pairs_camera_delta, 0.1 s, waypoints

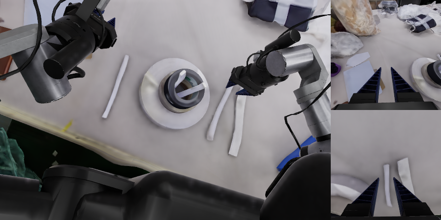R 245 -75 937, -29 14 95, 84 51 18, 44. L -146 -239 653, 27 -60 76, 81 56 16, 31. Camera 849, 29 -14 -95

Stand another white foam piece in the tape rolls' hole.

R: position x=-2 y=+2 z=+12 rotation rx=+0.3 ry=+0.3 rz=-0.1 grip=+1 | L: position x=+0 y=+0 z=-1 rotation rx=-0.1 ry=+0.0 rz=+0.5 grip=+1
